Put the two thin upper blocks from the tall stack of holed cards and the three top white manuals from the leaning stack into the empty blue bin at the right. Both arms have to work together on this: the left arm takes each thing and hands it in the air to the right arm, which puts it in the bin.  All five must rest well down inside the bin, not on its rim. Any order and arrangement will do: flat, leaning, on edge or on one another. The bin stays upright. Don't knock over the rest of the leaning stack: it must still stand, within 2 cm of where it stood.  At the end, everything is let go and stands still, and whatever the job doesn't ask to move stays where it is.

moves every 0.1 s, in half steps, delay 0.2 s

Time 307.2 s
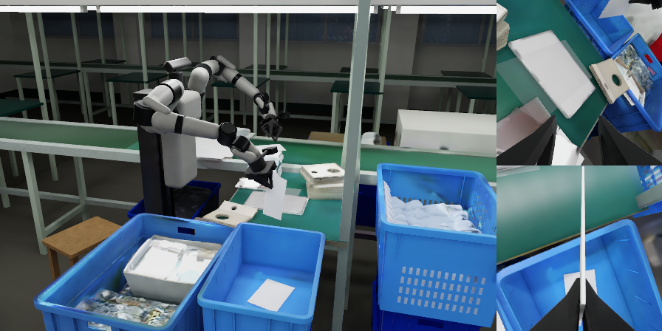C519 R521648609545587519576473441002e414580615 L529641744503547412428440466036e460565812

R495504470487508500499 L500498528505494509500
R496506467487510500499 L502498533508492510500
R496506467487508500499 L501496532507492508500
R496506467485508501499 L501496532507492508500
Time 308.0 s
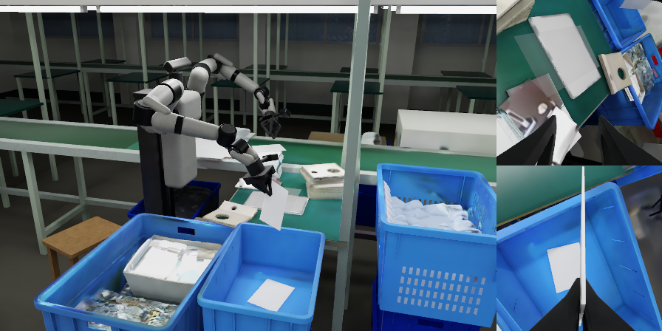C519 R520650599546589501571464440002e414580615 L529641754504555416439435455036e457563812

R495508463487510500499 L502498533509494507500
R497508463487510500499 L501498532508494510500
R496508472489508500499 L500498528507494508500
R496508472489508500499 L500500528507494506500
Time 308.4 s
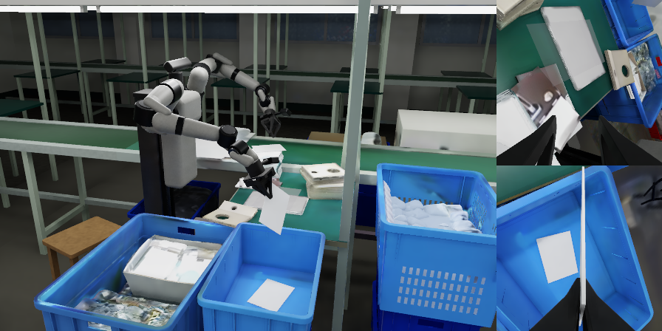C519 R520651593546588492568459440002e414580615 L529641759503559419445434449036e456563812

R495508468487508500498 L500500528507494508500
R496508465485508501499 L502500533510494509500
R494510466485510501499 L502502533510494509500
R494512466487510500499 L499502532508494510500
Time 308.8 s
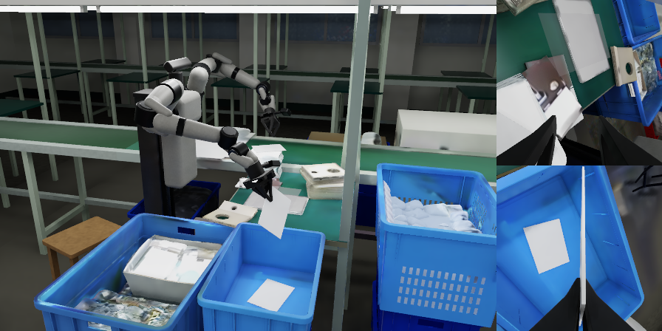C519 R520651587546587481565453440002e415581615 L529641765503563423452433443036e456562812

R496510472490508502499 L500502528507494508500
R493510470490508502498 L500506528507496506500
R496508472490506502499 L500512528507496508500
R495510468488508502498 L499512532510494509500
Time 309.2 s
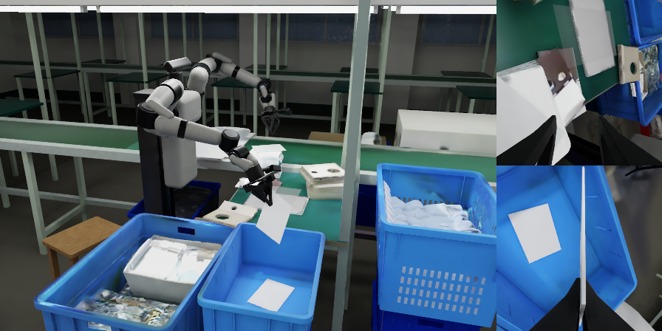C519 R519652582545585472562448441002e416583615 L529641771503567425459433439036e456562812

R494512466487510500499 L496516529508496510500
R495512470487508500499 L498516529508496510500
R493512470488508502499 L499516532510494509500
R494508479492506501499 L498510518507498506500
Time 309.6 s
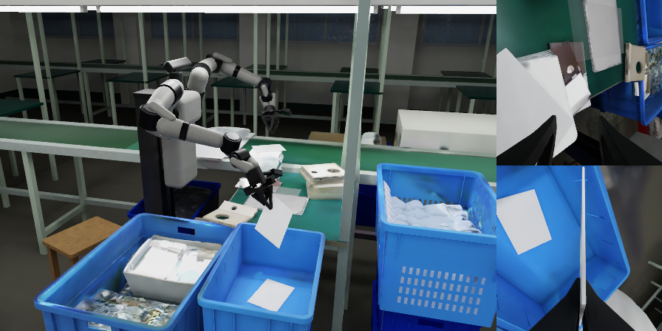C519 R519653576543582463559443443002e418584615 L529643777502570429466434434036e457563812

R497504491 L498514518507498506500
R496502495 L498518522507498508500
R497502497 L498522529508496510500
R497504497 L498522529507496508500
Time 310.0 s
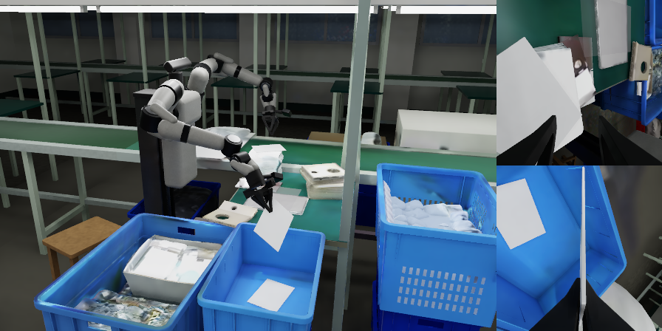C519 R519654574542581460558442443002e419585615 L529645781500573431470434430036e459563812

R497502497 L497522527507496508500
R497502497 L496522525507496508500
R497502497 L498520524507496508500
R497502497 L498514518505498507500
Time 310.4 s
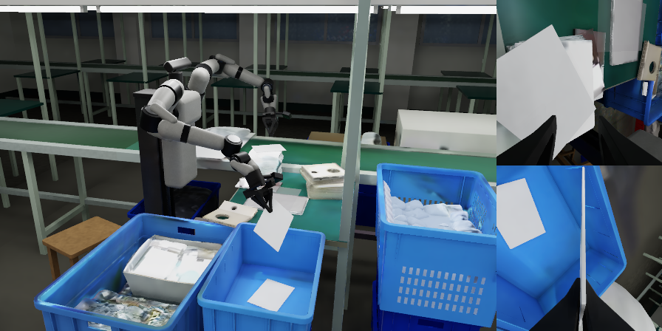C519 R519654574542581459558442443002e419585615 L529648786499575434476436427036e461564812

L497514516505498507500
L497514516505498507500
L498516518505498507500
L497514516504498505500
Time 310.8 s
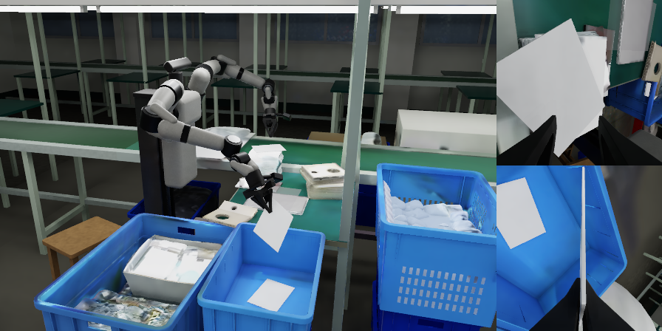C519 R519654573542581459558442443002e419585615 L529651789498577436481437425036e463565812

L499512513504500505500
L499512513504500505500
L498512511504500505500
L495512510
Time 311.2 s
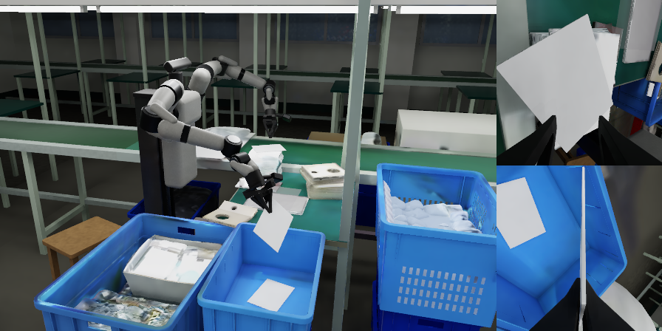C519 R519654573542581459558442443002e419585615 L529652792497578438483438423036e464566812

L497510510503498503500
L499508509
L499508509503498503500
L499510509504498505500
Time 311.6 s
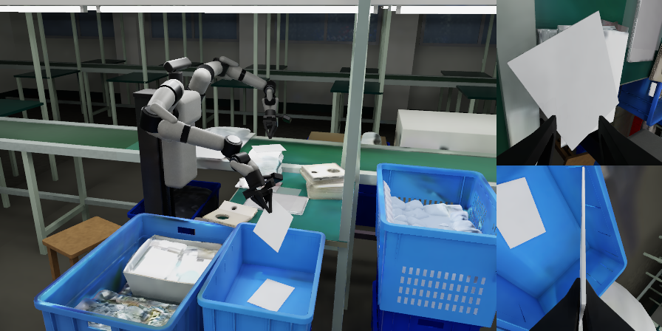C519 R519654573542581459558442443002e419585615 L529654794496579439485439422036e465567811

L499510509
L499510509503500503500
L498510511
L498510511504500505500
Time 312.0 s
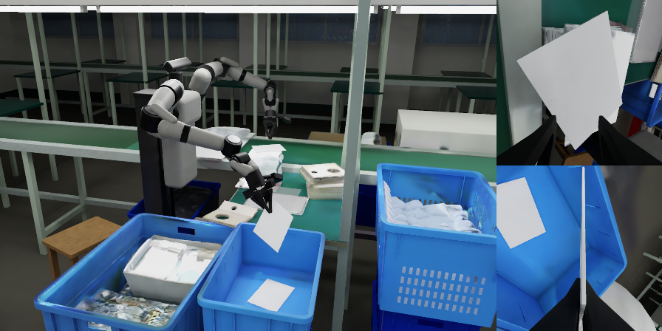C519 R519654573542581459558442443002e419585615 L529655795495580440488440421036e466568811

L497508510504500505500
L498508505
L500506504
L500504504
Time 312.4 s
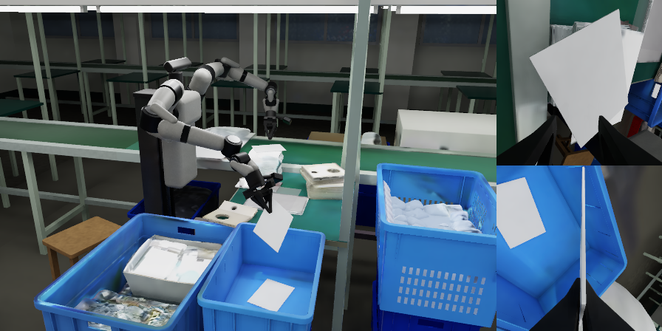C519 R519654573542581459558442443002e419585615 L529656797494581441489441420036e467568811

hold
hold
hold
hold
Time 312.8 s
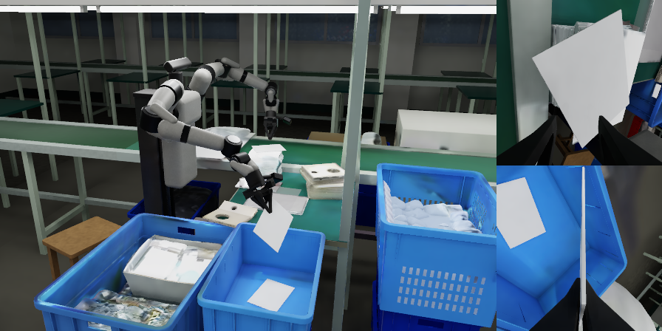C519 R519654573542581459558442443002e419585615 L529656797494581441489441420036e467569811

hold
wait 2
R504510499 L498502501496498501500
R505522496 L498504501494496500500
R506532498 L499506503491494499500
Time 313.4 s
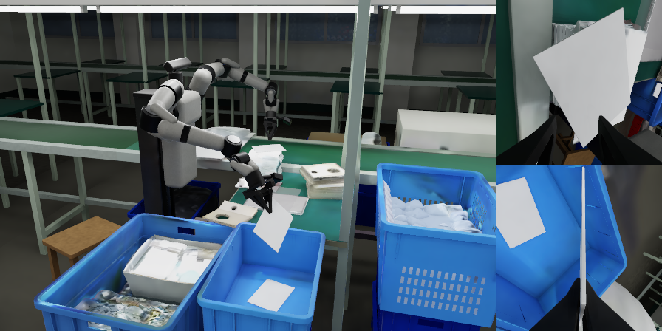C519 R518654573542581459558442443002e419585615 L528657797493581441490441420036e467569811

R509530501 L500504500491494499500
R513528500 L500504500489494500500
R515526499 L500504500489494500500
R515524499 L499506503489494500500
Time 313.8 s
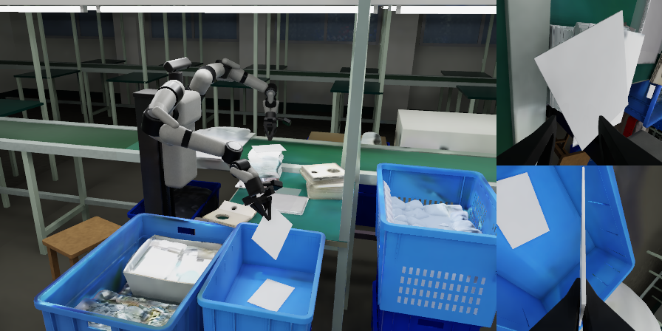C519 R518662572540582459558442442002e421589615 L529658797495577437492436423036e468570811

R513520501 L499504503491494499500
R513520500 L499502503491494499500
R514522497 L499502503489494500500
R514524497 L497504503489492500500
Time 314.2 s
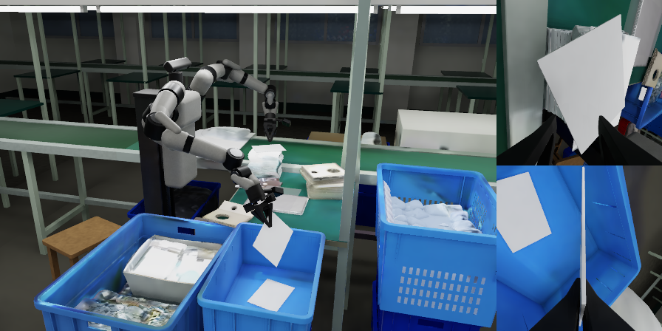C519 R519667571540582459558442442002e423593615 L529658797497573432493432427036e468571811

R515526501 L497506503492492501500
R515524501 L496504501490494502500
R515524501 L497504503489494500500
R513524500 L499506503491494499500
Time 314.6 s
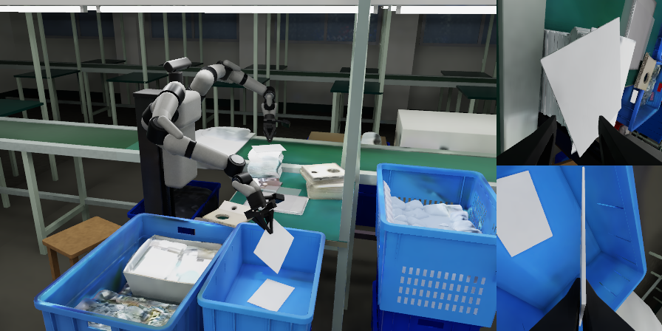C519 R520672570540582459558442442002e425596615 L529659797499570428496428430036e469571811

R513522500 L498504501491494499500
R513522500 L499504503491494499500
R515522499 L499504503489494500500
R515524499 L497506503490494502500
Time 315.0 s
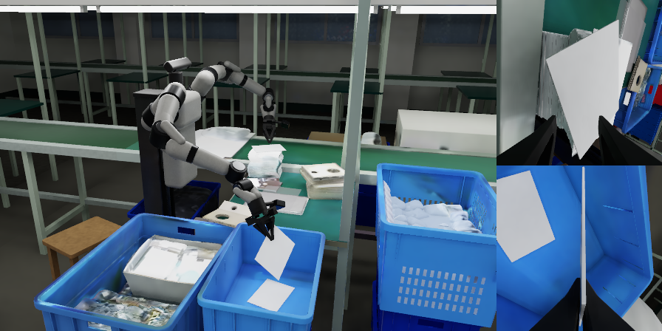C519 R521678569540582459558442442002e427600616 L529660798502565424498424435036e469573812

R515526501 L496506501489494500500
R515526501 L498504501489494500500
R515526499 L499504503489494500500
R513526500 L499506503491494499500
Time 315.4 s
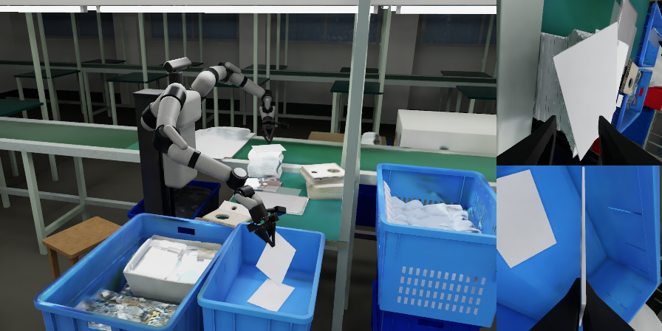C519 R522684568540582459558442442002e429604617 L528661799505560420500420440036e470574812

R513522500 L499506498491494499500
R513522501 L499506498490494502500
R515522501 L500506500489494500500
R513526501 L499506498489494500500
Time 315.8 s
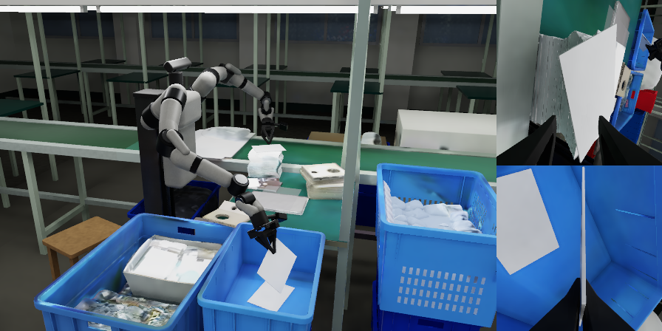C519 R522689567540582459558442442002e431608618 L528662799507556418502417444036e470575812

R513528501 L501504497489494500500
R513528500 L500506500489494500500
R515526499 L499506498489494500500
R513526501 L499506498489494500500
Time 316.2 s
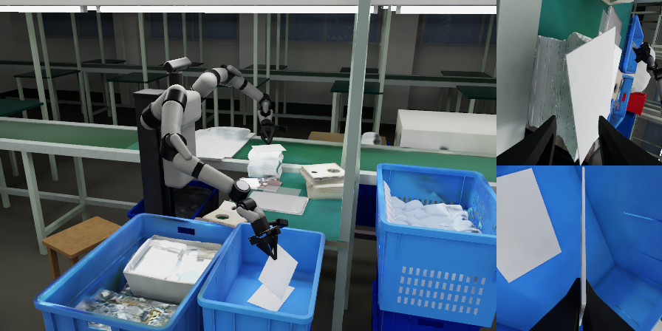C519 R523695566540582459558442443002e434612619 L528663799510551415504414449036e471577812

R512518504 L499504498491496499500
R511518507 L501508491493496498496
R511520502 L503510484494496500500
R509526501 L501514480494496500500
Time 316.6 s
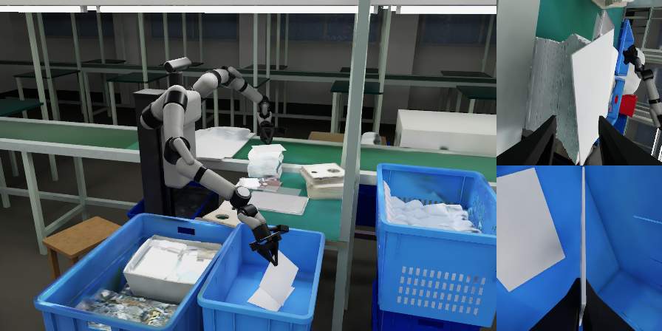C519 R524700566540582459558442443002e437616622 L528663799513545412505411455035e472579812

R507524506 L500514483494498500500
R501520515504498500526 L498510484
R497514516505498502526 L502506482
R495512515506498504519 L503504484
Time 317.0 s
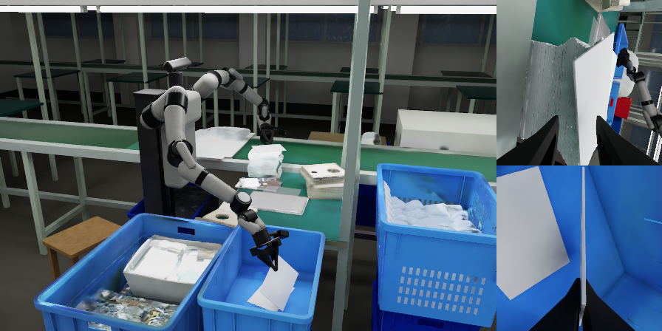C519 R524705566540582459558443442007e439619623 L529666796514542411506409458032e473580812

R492516518508498504524 L501504487500500500492
R488522526508498505522 L500502489500500500492
R489520523508498504514 L501500491
R489520521508500504524 L502500493499498498491
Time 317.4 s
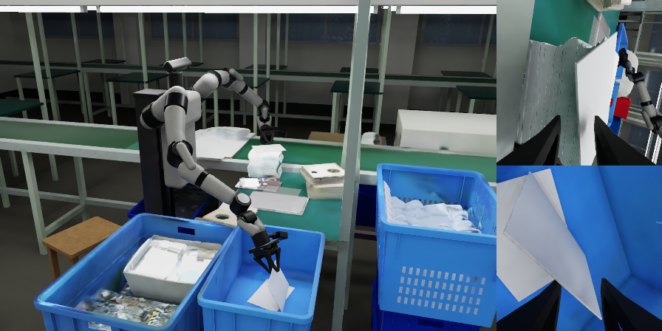C519 R522708568538584461560446441045e438619623 L529667795514543411507410458023e473580812

R489522523508500505522 L502498495499498498491
R489520523507498506513 L501498497499500498495
R495510517 L502498499500500500487
R502502512 L500498500500500500486
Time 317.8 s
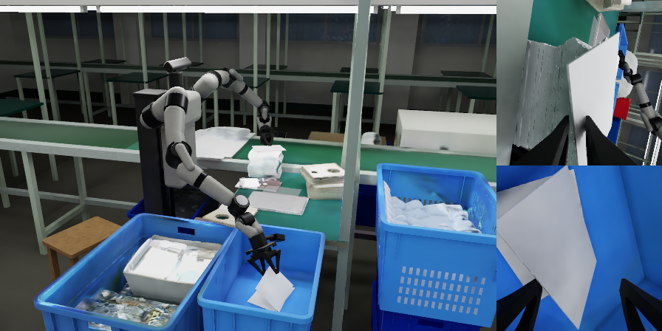C519 R519712571535586464562449440068e437620623 L529667794514542411506409458014e473580812

R502498506 L500500500500500500493
R501498504 L498502501500500500494
R501500504 L498502501500500500494
R496508512505500502522 L498492501
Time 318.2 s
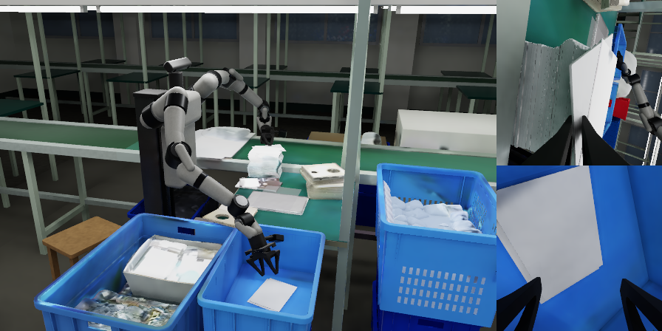C519 R519712572535586464562450440068e437620623 L529666793515542410506409459007e473580812

R489516517506500504522 L500480500
R487518517506500504513 L499476498
R482478515 L502458493
R482436515 L501440487
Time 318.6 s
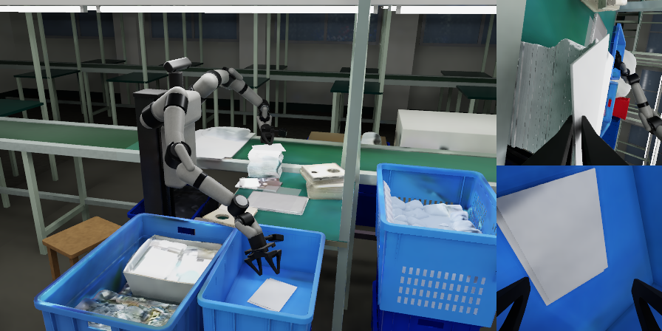C519 R518714574534588467563453438088e435619622 L529664793515541410505409459006e472578812

R489428500497500499494 L503448490
R498438484495502498494 L503468497
R498460490 L500484500
R497472503 L499484496
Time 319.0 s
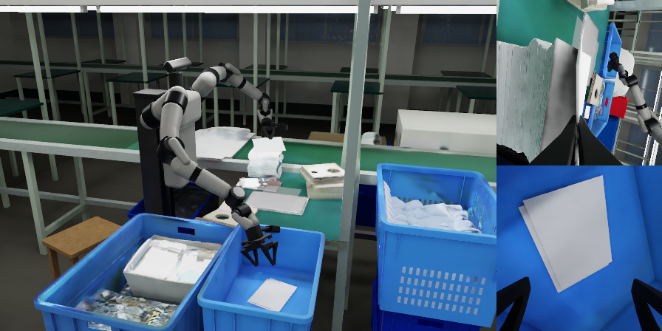C519 R516705577533589468563454438085e431614619 L530656791514542410505409458002e469574812

R495472504 L501482497
R500468504 L501480497
R500460496 L503480497
R499468498 L503482497
